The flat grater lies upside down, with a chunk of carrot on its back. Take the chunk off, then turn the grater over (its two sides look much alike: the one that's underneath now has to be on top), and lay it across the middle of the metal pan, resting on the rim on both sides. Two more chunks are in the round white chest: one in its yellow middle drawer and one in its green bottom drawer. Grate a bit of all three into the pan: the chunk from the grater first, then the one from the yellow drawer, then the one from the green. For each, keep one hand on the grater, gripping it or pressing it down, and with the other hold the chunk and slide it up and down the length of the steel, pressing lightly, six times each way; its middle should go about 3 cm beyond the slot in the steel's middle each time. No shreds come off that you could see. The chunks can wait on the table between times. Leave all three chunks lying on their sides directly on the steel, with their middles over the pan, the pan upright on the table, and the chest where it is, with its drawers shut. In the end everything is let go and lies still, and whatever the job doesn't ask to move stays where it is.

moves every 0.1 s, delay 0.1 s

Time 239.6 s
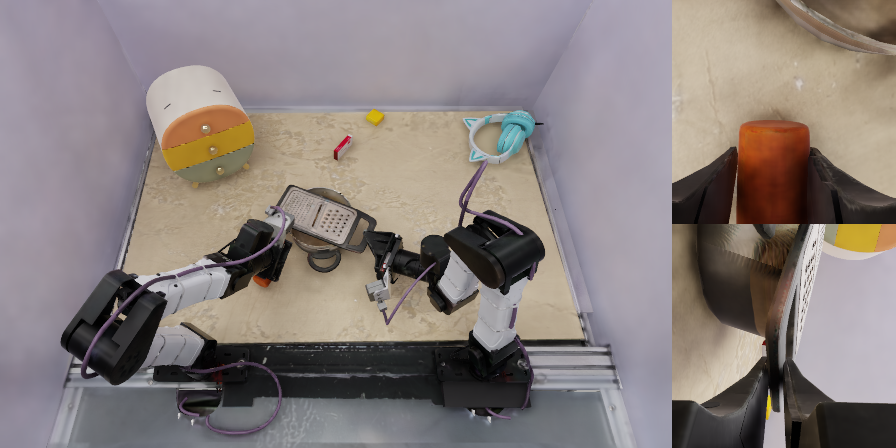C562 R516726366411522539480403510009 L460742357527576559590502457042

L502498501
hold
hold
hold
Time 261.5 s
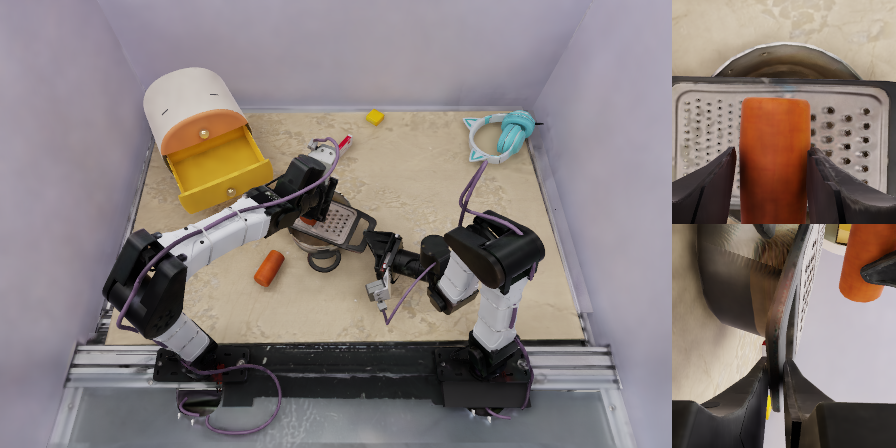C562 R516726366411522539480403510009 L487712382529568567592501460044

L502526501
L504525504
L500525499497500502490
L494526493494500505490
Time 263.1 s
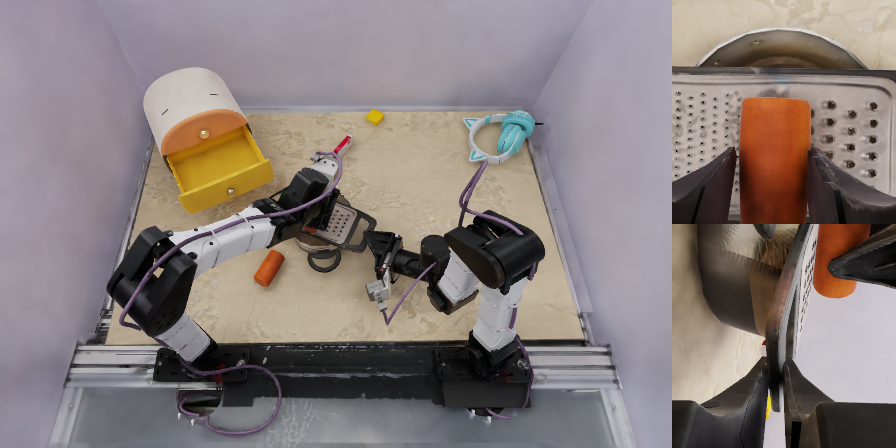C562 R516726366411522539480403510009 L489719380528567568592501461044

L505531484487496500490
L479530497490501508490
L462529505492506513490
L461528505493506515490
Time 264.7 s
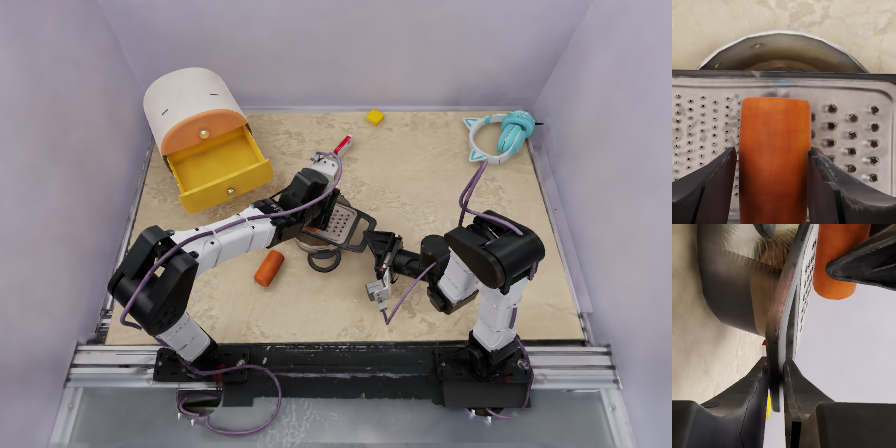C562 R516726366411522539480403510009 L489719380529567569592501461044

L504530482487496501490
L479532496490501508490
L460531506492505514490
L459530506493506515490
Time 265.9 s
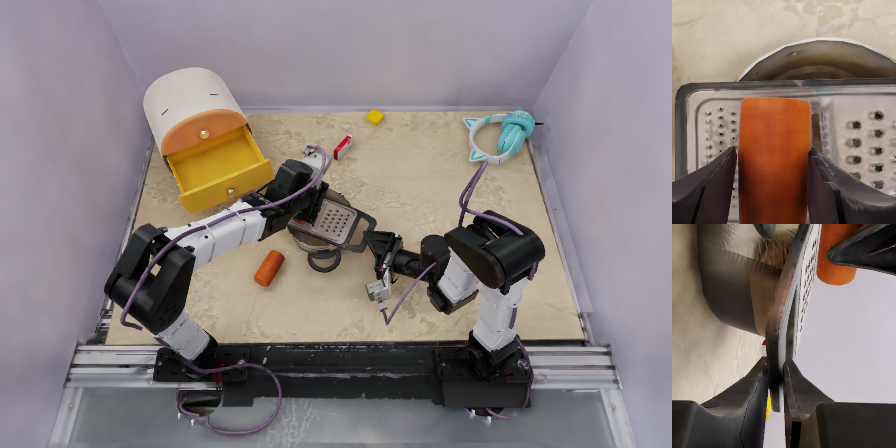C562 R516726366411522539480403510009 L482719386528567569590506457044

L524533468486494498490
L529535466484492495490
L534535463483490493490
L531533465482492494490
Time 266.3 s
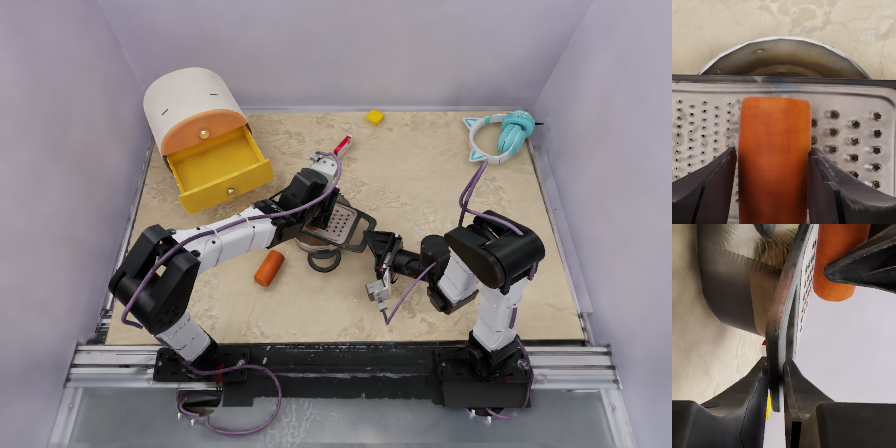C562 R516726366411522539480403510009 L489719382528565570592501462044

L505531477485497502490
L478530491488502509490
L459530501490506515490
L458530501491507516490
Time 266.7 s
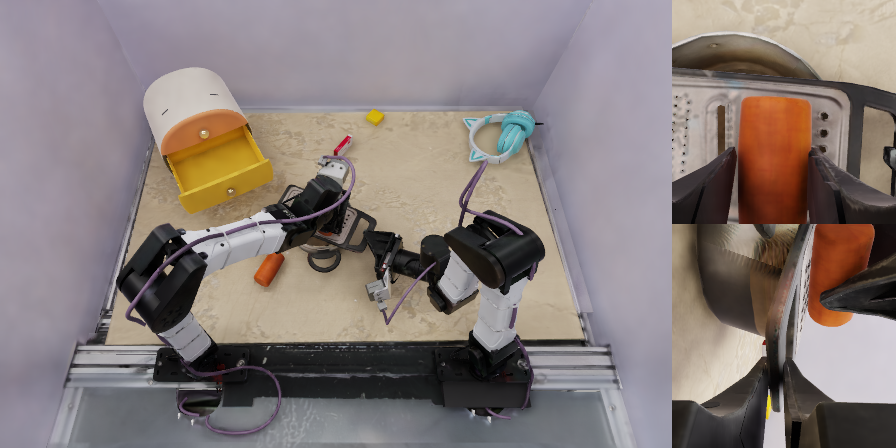C562 R516726366411522539480403510009 L495719379532565569593493464044

L449532505493507520490
L445530505495508522490
L439531508496509524490
L444529505495508522490
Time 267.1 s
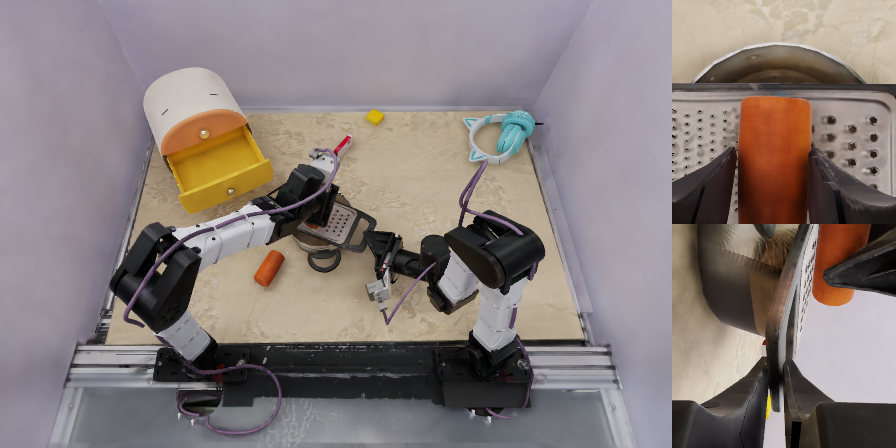C562 R516726366411522539480403510009 L487719384532566568590501457044

L471530491492503515490
L499529476489499507490
L517527466486495502490
L518527466486494500490
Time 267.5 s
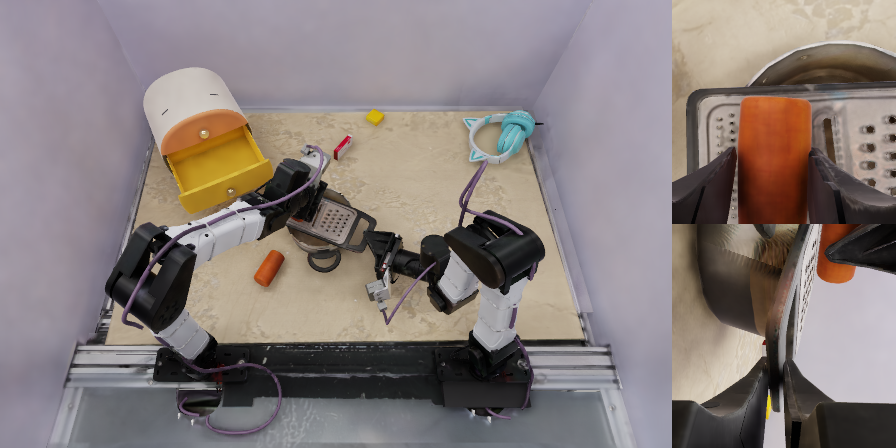C562 R516726366411522539480403510009 L481719387528566570589509456044

L525529464484492497490
L528531465483491495490
L534530463482490493490
L529530466483492494490
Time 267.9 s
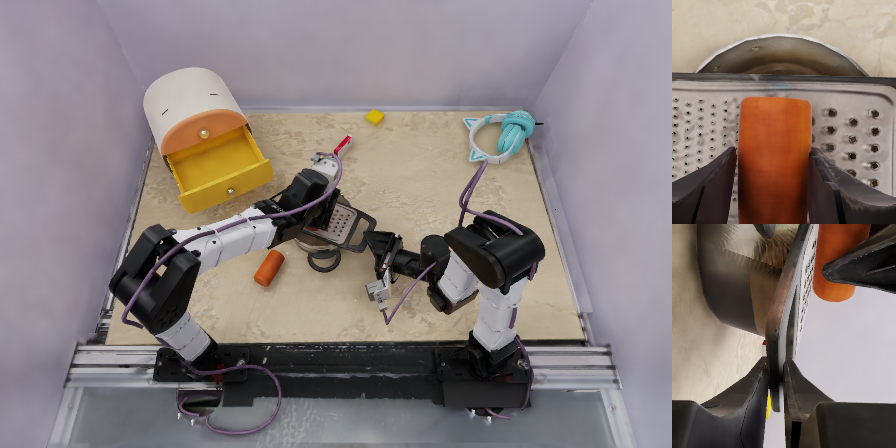C562 R516726366411522539480403510009 L490720381529566570592501461044

L503529480486497501490
L477531494489501509490
L460529503491505514490
L459529503492506516490
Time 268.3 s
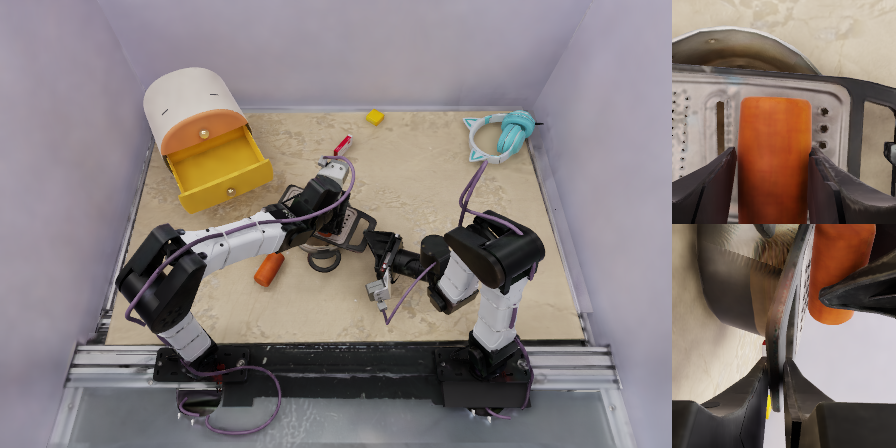C562 R516726366411522539480403510009 L495720378532566568593493463044

L449529507494507519490
L445528507496508522490
L439528509497509523490
L445527506496508522490
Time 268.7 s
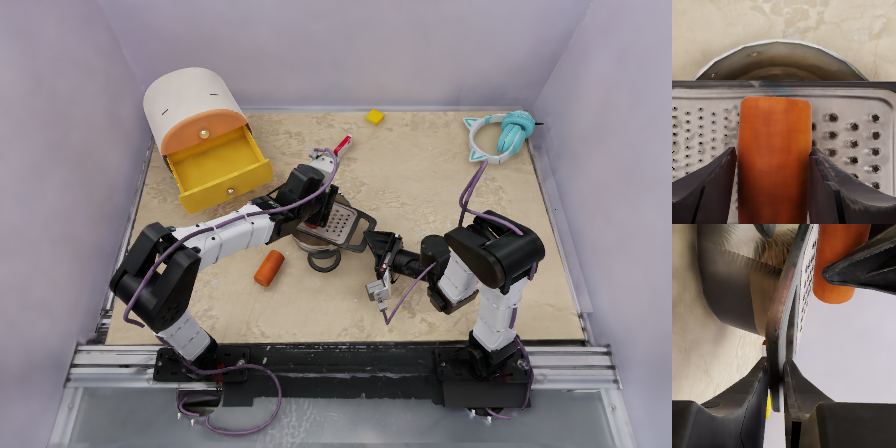C562 R516726366411522539480403510009 L486720384531567568591501457044

L473528491493503514490
L496526479490499508490
L510527473488497504490
L515527471487496502490
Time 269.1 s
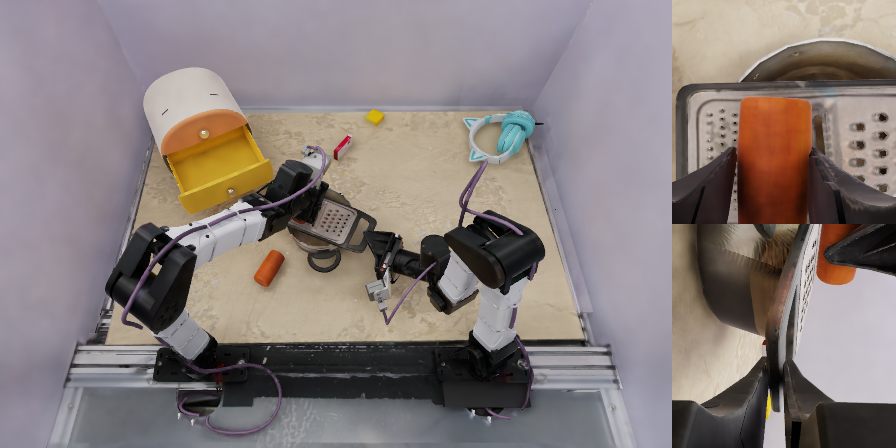C562 R516726366411522539480403510009 L481720386528567569590507457044

L524527467486494498490
L529527466484492495490
L535528464483490493490
L530530468484492494490
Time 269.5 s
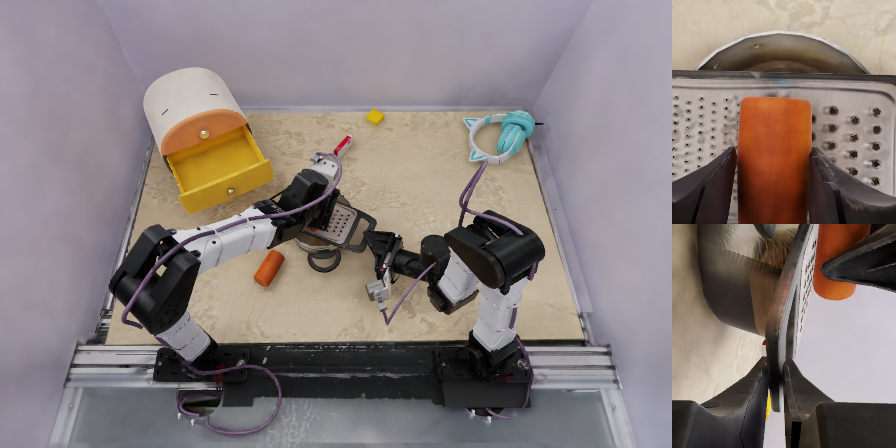C562 R516726366411522539480403510009 L489720381529566569592501461044

L504532482487496501490
L477530496490501509490
L460530504492505514490
L459529504493506515490
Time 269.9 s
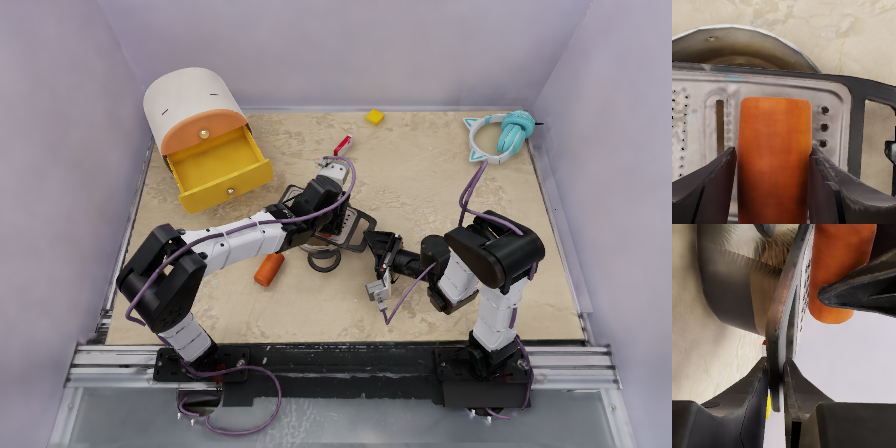C562 R516726366411522539480403510009 L495720378532566568593493463044

L450530507495507519490
L445531508496508521490
L439530510497509523490
L444529507496507522490
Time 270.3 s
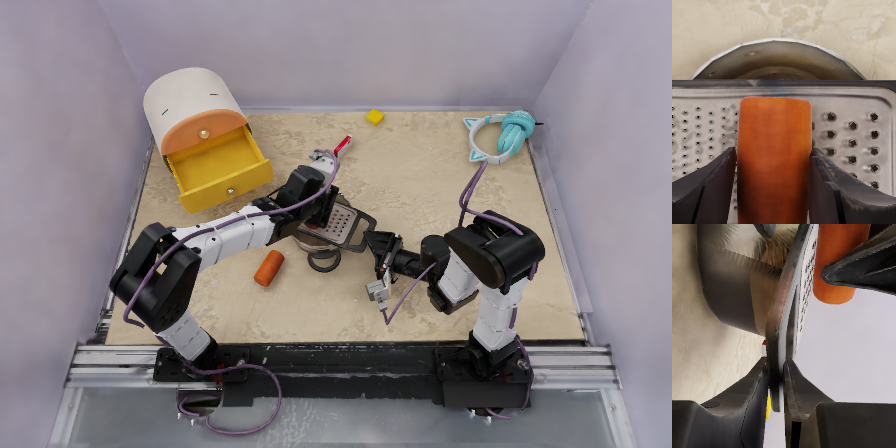C562 R516726366411522539480403510009 L487720384532566568590500457044

L472525491492503515490
L491528481490501511490
L501528477488497506490
L508528474487495503490
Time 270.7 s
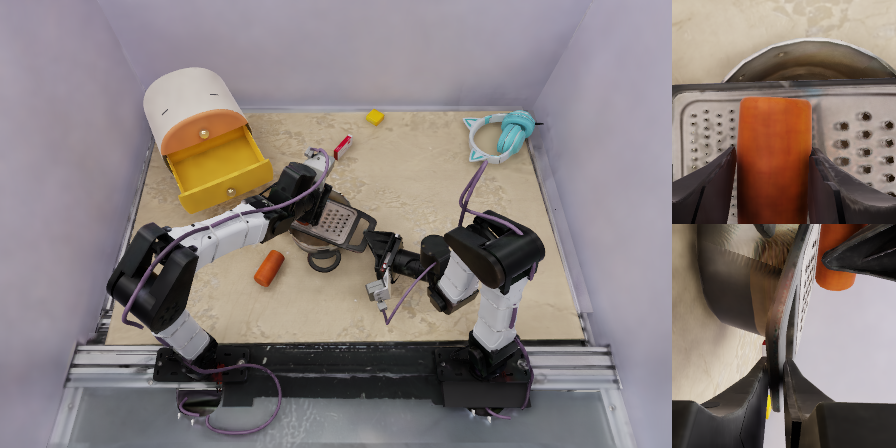C562 R516726366411522539480403510009 L483720385530566569590505456044

L518528469486493500490
L527527465484492497490
L535528462483491494490
L529527467483492495490
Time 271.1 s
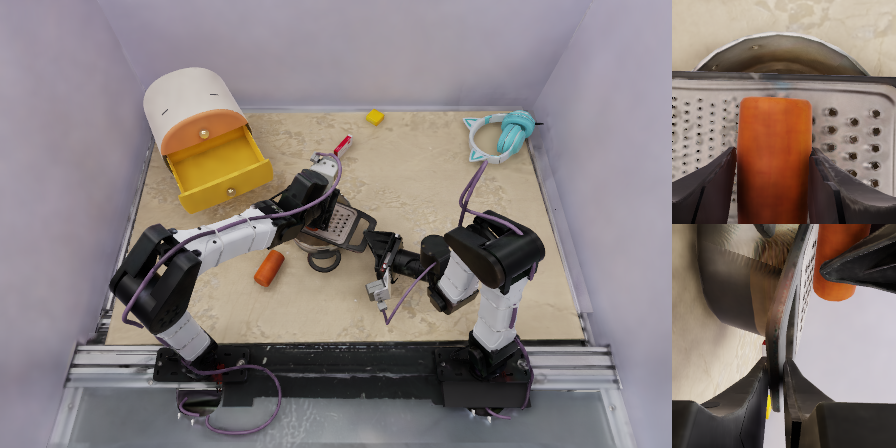C562 R516726366411522539480403510009 L490720381529566569592500461044

L502529482487496502490
L476531496490501509490
L460531505493505514490
L458530506493506515490
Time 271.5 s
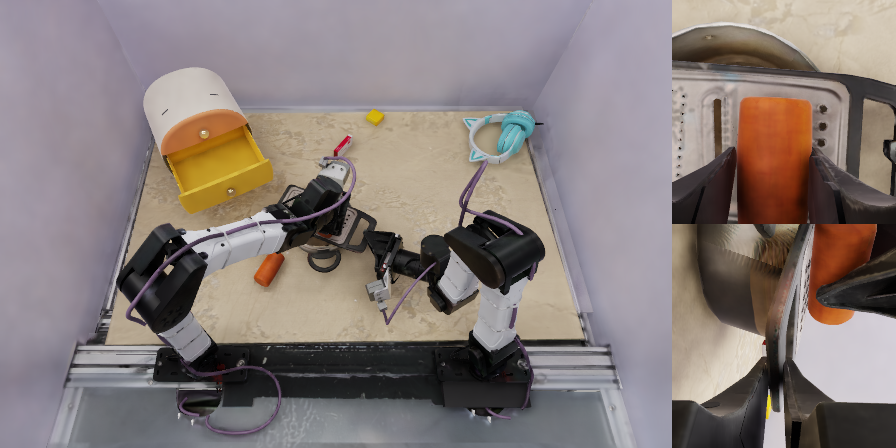C562 R516726366411522539480403510009 L495720378532567567593493463044

L453529506494505516490
L455528502493504516490
L457528500493503515490
L460526498492502514490
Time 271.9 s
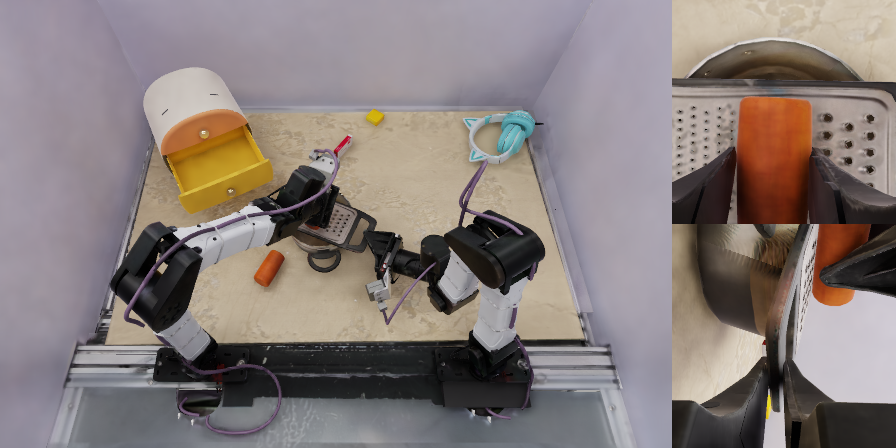C562 R516726366411522539480403510009 L488720383532566567591497459044

L464527496492501513490
L467529494492501512490
L470529493492500511490
L470528493491500511490
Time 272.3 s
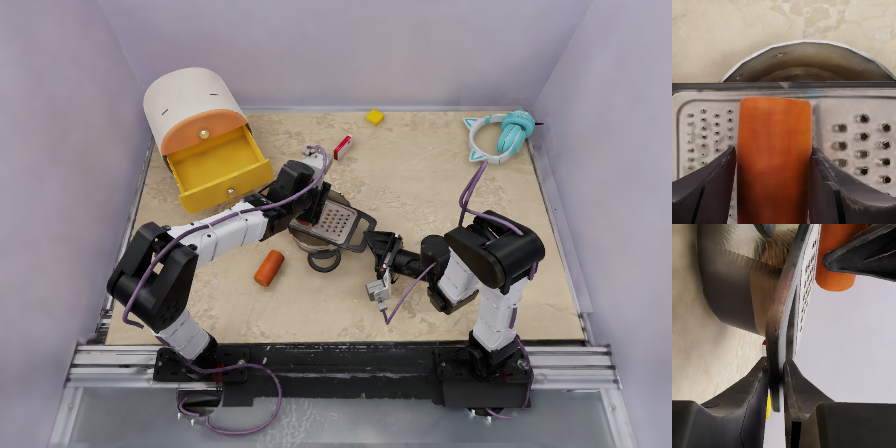C562 R516726366411522539480403510009 L483720386532567567590501457044

L469530494491499511490
L469528494491499511490
L472530492491499510490
L475530490491499510490
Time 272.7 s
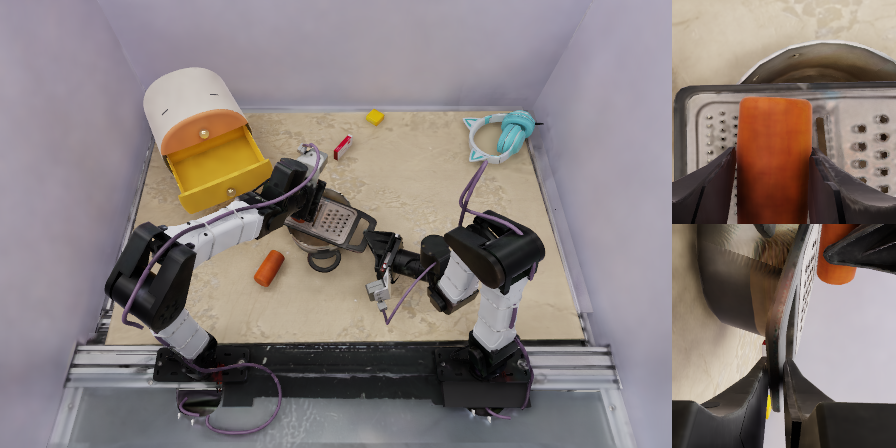C562 R516726366411522539480403510009 L480720387532567568590502456044

L478529489491499510490
L478529489490498510490
L478529489490498510490
L500500500500500500490
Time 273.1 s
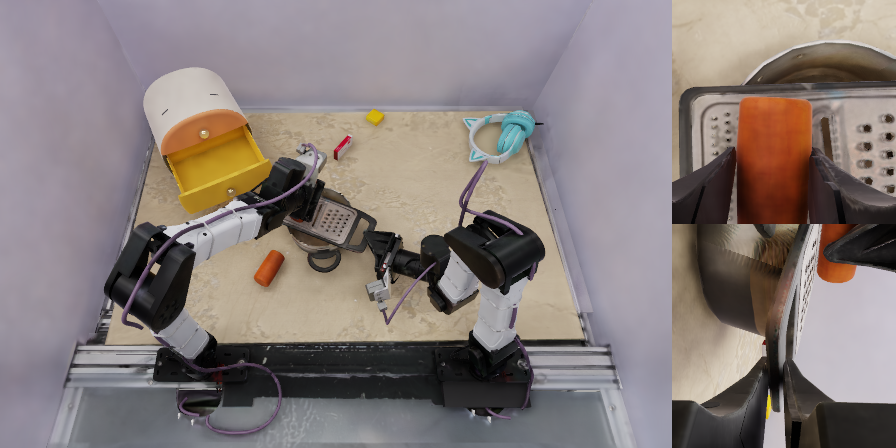C562 R516726366411522539480403510009 L480720388532566568589502455044

L500500500
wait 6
L499485500
L498469499
L485468493500498500490
L474468490501496499490
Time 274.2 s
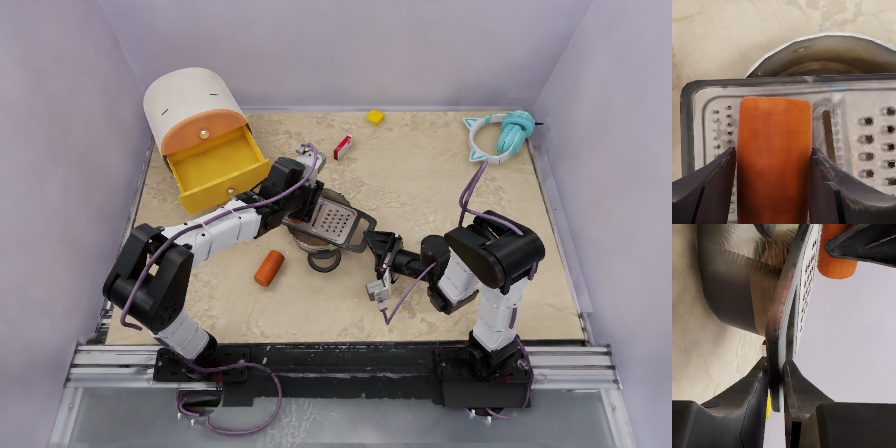C562 R516726366411522539480403510009 L479720386531569566589503455044

L469470491504495498490
L464484487503494498490
L464498483501495499490
L463506482500495499490
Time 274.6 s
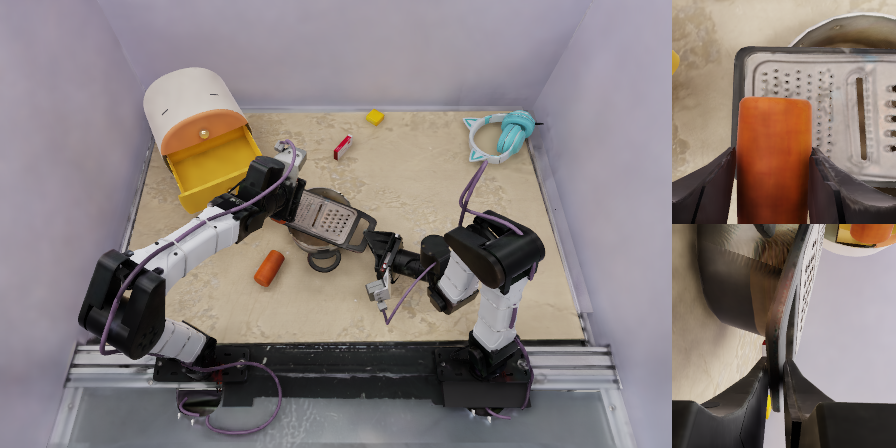C562 R516726366411522539480403510009 L468714382527568569592503461044

L476501490502497498490
L478497492503498497490
L478496492504499497490
L470498488504498497490
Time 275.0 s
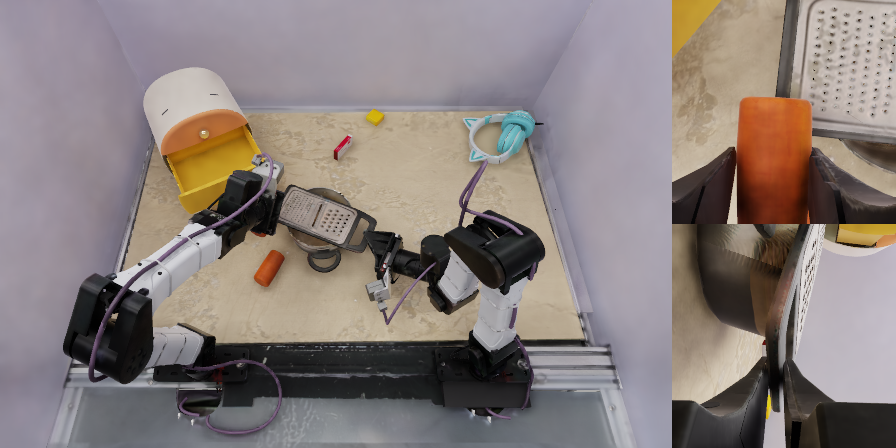C562 R516726366411522539480403510009 L456718375521570569595503468044

L478495494504499497490
L480495494505499497490
L480497493504500497490
L472502488503499497490
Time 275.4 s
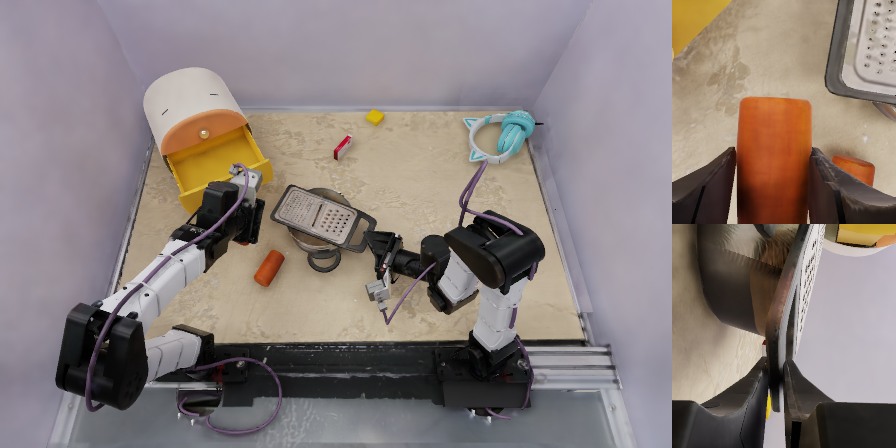C562 R516726366411522539480403510009 L446720371517569570596503473044

L479497494504499497490
L481500494504500498490
L481505492503501498490
L474510488503500498490
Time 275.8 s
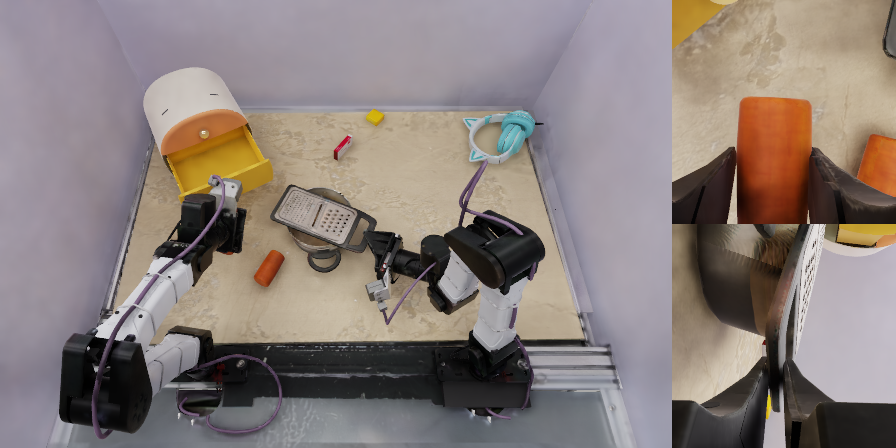C562 R516726366411522539480403510009 L436723366514569571598502479044

L480503495504501498490
L486506498505503498490
L490509501505504498490
L490513500505503497490
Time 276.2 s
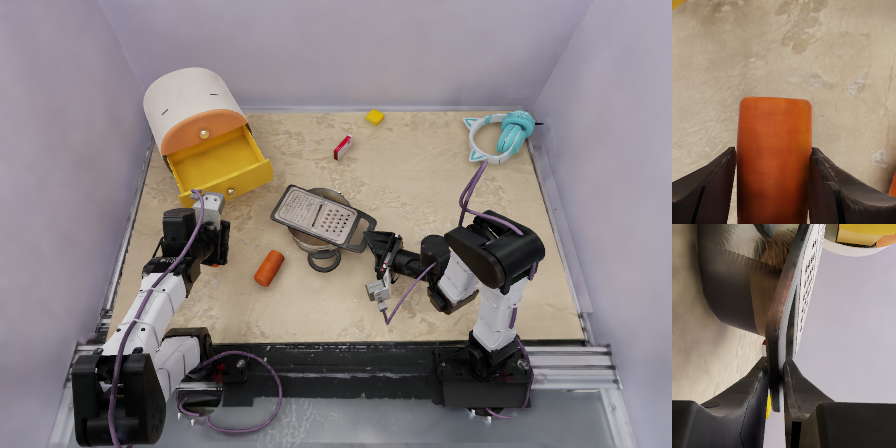C562 R516726366411522539480403510009 L427729360510570571599502484044

L494512505506503498490
L501506512508505498490
L505504515508505499490
L504499516508505499490
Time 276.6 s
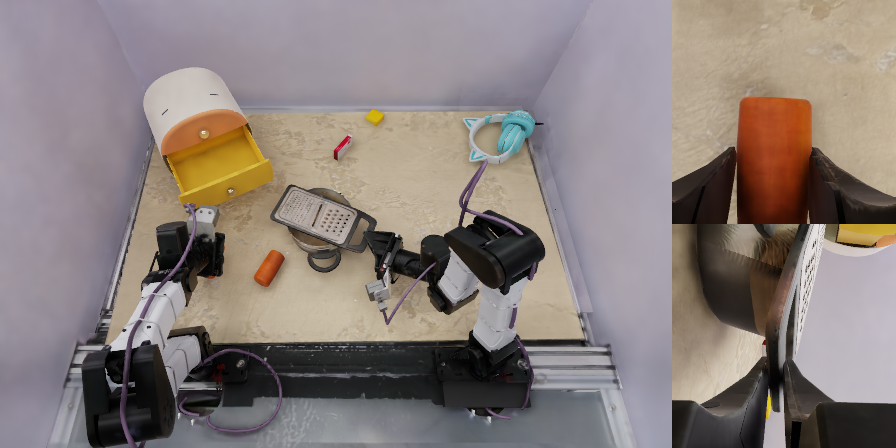C562 R516726366411522539480403510009 L424736357510571570599501485044

L504498515508504499490
L504497515508504499490
L504497515508503499490
L504498514507503498490
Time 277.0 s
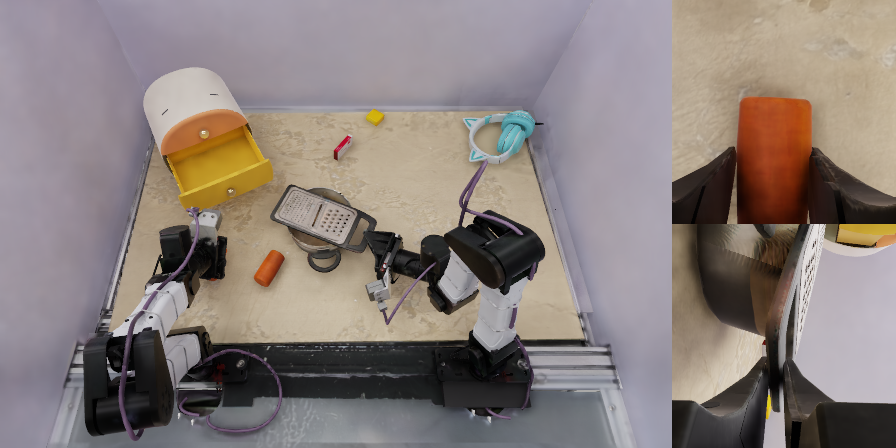C562 R516726366411522539480403510009 L424740357511571570599501484044

L504498514506503498490
L504498513506503498490
L504497511505503498490
L504497508504503498490
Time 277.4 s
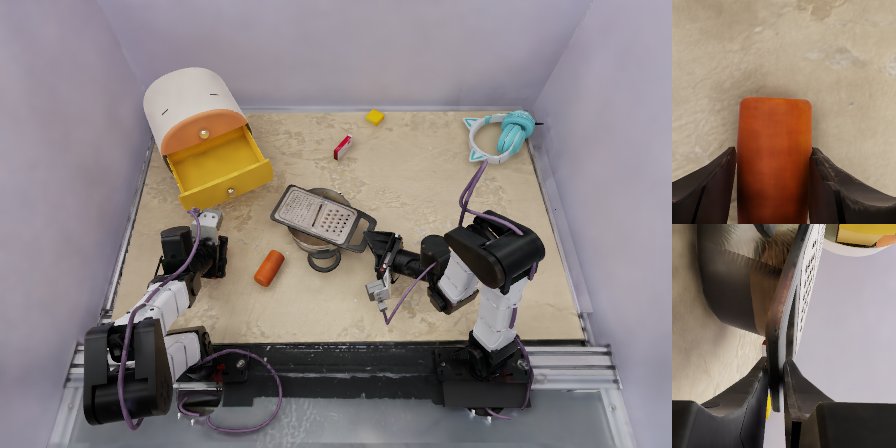C562 R516726366411522539480403510009 L424741359511569572599501484044

L504497506503503499490
L504497505502503499490
L504497505502503499490
L504497505502503498490
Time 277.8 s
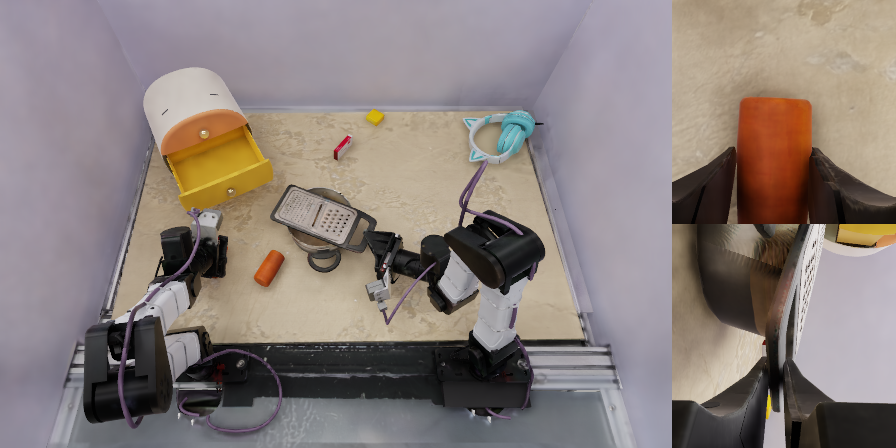C562 R516726366411522539480403510009 L424741359511568573599502484044

L504497505502502498490
L503497504
L502497503
L502497503
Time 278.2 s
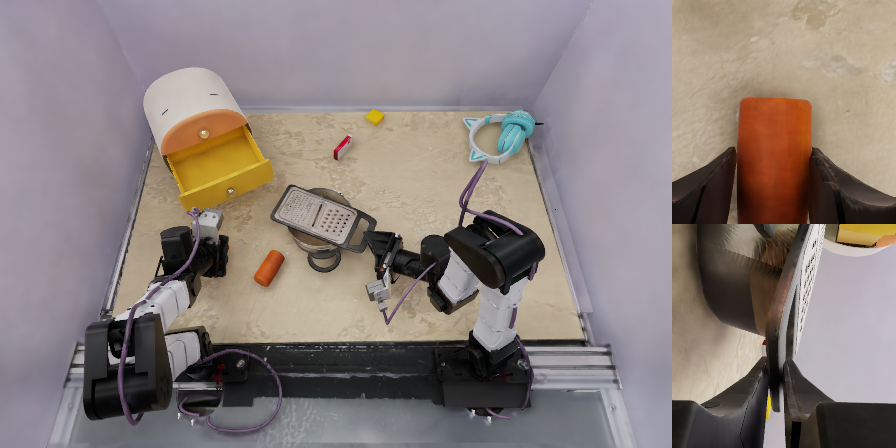C562 R516726366411522539480403510009 L425741360513567573598501482044

L501498503
L500498503
L499497503
L499498502
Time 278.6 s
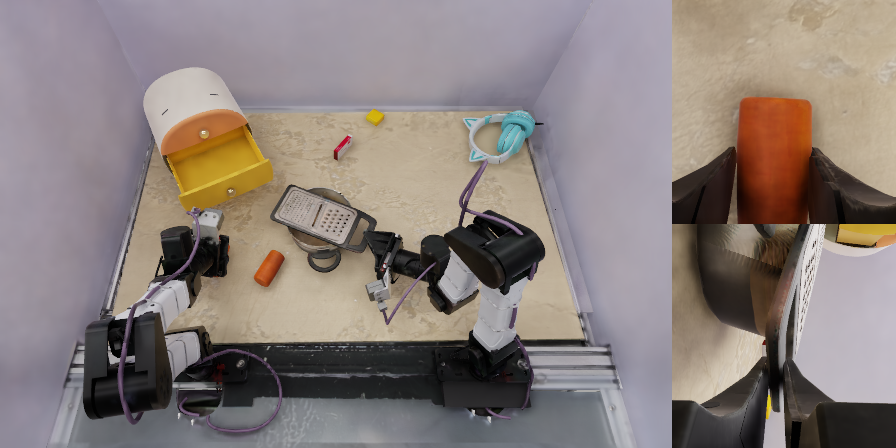C562 R516726366411522539480403510009 L425741360514567573598500481044

L500498502
L500498502
L499498502
L499498502
L499498502
L500498502
L499498502
L499498502
L499498502
L499498502
L499498502
L499498501500500501514
L500498501500500501512
L499498501500500501511
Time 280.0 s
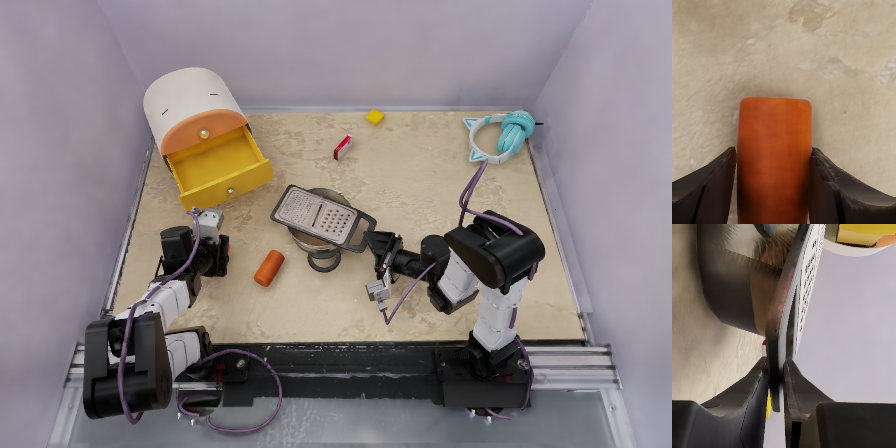C562 R516726366411522539480403510009 L425741360514567573598500481049

hold
L499501498
L499502498
L499485498
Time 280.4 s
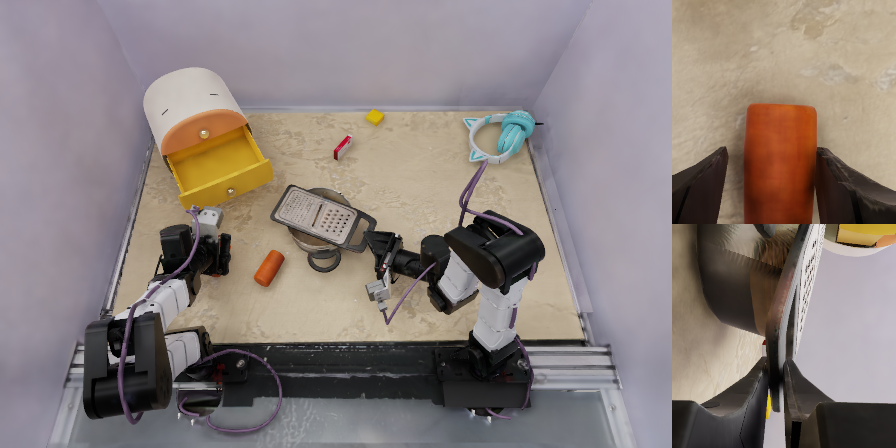C562 R516726366411522539480403510009 L425740361514566574598500482055

L500469498
L507452504505492501500
L516448506508484501500
L526464506511474501500
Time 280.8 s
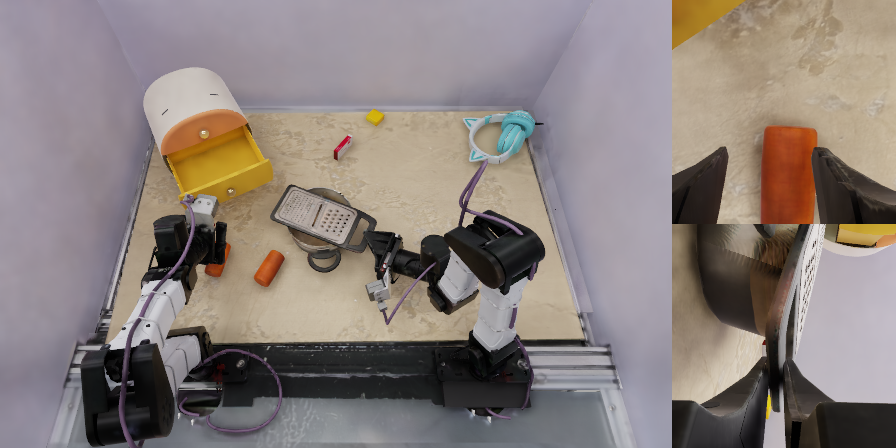C562 R516726366411522539480403510009 L426726365511559580599504484055

L524475510513464500500
L516477517518455501500
L508470525524449502500
L498466535528450502500
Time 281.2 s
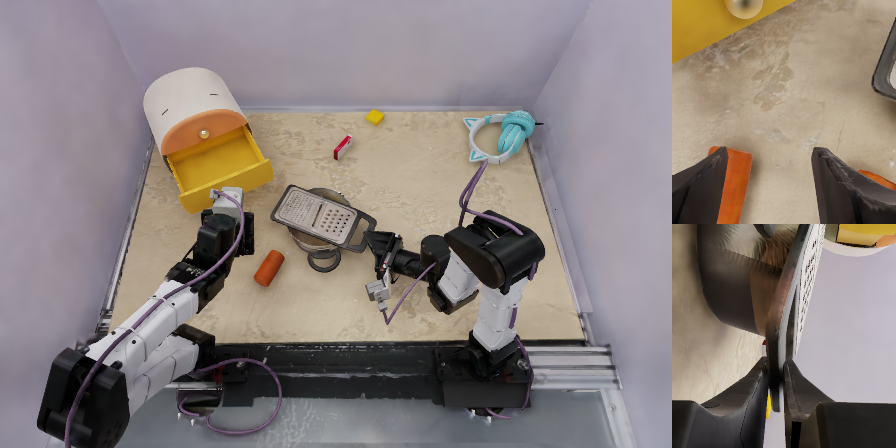C562 R516726366411522539480403510009 L441718367495549587600507502055

L491466541530453501500
L478478541524464500500
L471485539518476498500
L469489536512486498500
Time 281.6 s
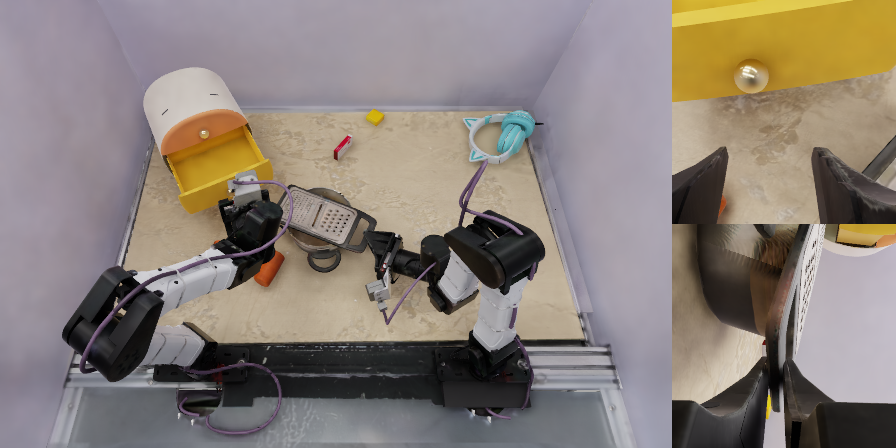C562 R516726366411522539480403510009 L443713379462531587592507538055

L471491535507492499500
L478492541504498501500
L481495547
L478497552500503501500
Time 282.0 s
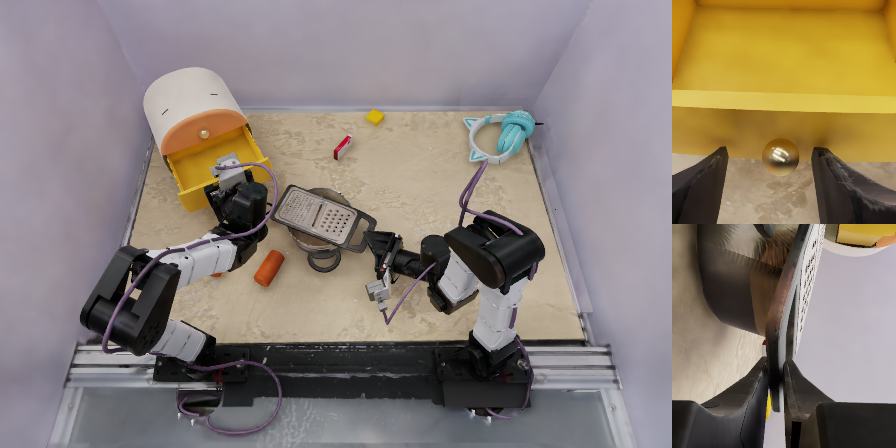C562 R516726366411522539480403510009 L433711390452525584587502549055

L477496555500503501500
L478496553500504501500
L481497551500504501500
L486500540500505502500
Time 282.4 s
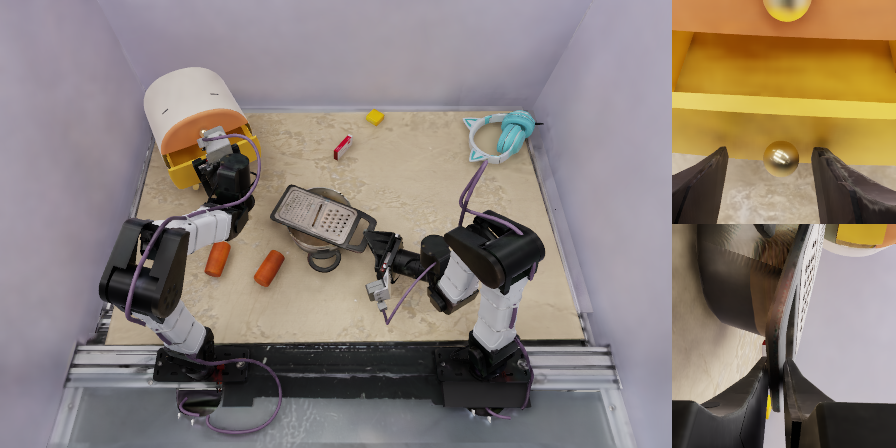C562 R516726366411522539480403510009 L424710406451525583586501551055

L489502531499504502500
L491504523499504502500
L491504521499503502500
L494504515499502501500
